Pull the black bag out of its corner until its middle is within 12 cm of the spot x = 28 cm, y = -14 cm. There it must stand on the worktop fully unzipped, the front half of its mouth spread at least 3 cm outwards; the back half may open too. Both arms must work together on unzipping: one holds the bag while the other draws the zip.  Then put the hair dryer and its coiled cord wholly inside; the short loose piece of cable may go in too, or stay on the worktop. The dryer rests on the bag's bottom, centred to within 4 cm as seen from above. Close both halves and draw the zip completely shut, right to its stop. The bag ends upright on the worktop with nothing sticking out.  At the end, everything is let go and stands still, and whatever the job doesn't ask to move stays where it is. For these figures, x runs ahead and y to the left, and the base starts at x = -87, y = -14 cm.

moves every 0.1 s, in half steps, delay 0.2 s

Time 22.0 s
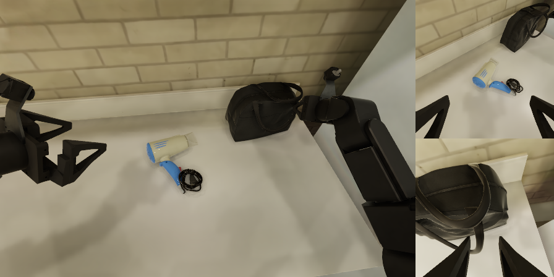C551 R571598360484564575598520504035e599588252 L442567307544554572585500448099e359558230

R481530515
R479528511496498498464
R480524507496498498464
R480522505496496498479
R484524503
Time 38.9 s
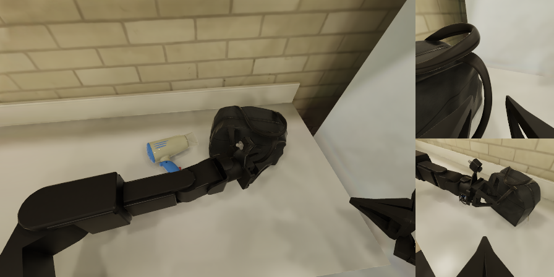C551 R567585282428534561564499576000e619583182 L541608322590516541542500409040e424588279

hold
L498500502500498500461
L498500502500498500461
L500500500500500500475
L500500498500500500492
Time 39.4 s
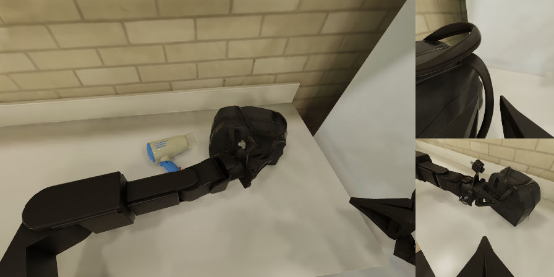C551 R567585282428534561564499576000e619583182 L542608322589516542542500409017e426588280

L498500500500500500493
L500500498500500500493
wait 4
L497488488500504500493
L493476476500508500493
L487476449500518500493
L482482431500526500493
L476484431500528498493
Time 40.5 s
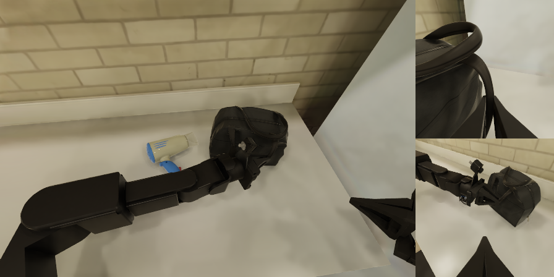C551 R567585282428534561564499576000e619583182 L542608320591517539539500408008e425588279

L478482433500528498493
L477484439500526498493
L475482445500526498493
R492510508 L475482449502526498493
R485520511502500502500 L476482459502522498493
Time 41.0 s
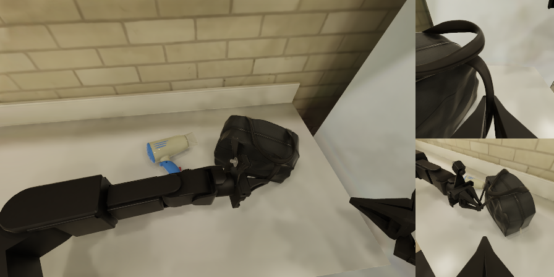C551 R567585282428534561564499576000e619583182 L537608303597517515516499401008e416588279

R485520509 L481484477502514498493
R480522505 L485484481502512498493
R478520509 L485486479502512498493
R476524507 L485486483502510498493
R476522507498496500500 L487488487502508498493
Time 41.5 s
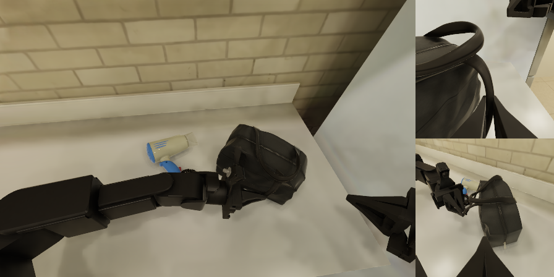C551 R566586284429532563566499575000e619583182 L534608293599517498498499400008e412588278

R480522507 L490492491
R478522505500496500500 L494498494
R478522507 L494500494
R478524505 L494502492
R478520507 L494504494
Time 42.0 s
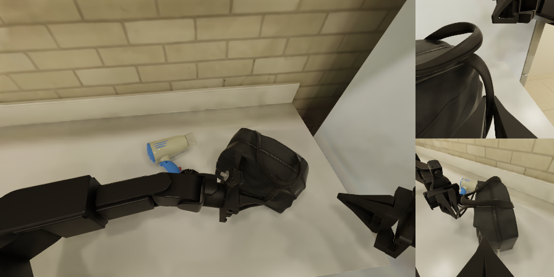C551 R564589286429530563566499575000e619583184 L533607290598517493493499400008e411588278

R480516503 L494502496
R482512501 L494502500
R486512499 L494502500
R488512499 L494502500
R488512499 L494502500
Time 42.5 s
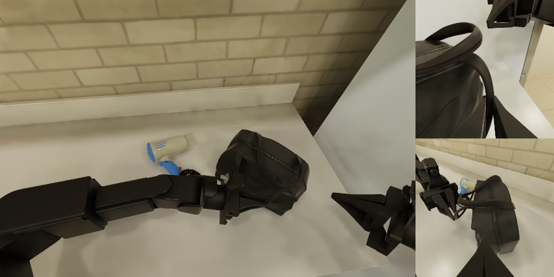C551 R563590287429530563566499575000e619584185 L533608289599516493493500400008e411588278

R490506499 L494502500
R494504500 L496502502
hold
hold
hold
